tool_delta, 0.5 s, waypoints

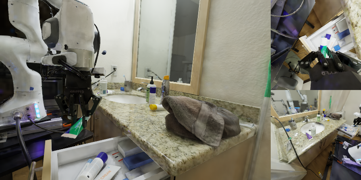R -163 168 394, 1 100 0, 100 -1 -2, 29. Camera 208, 1 14 99, 100 -6 0

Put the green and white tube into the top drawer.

R498495580501500500471
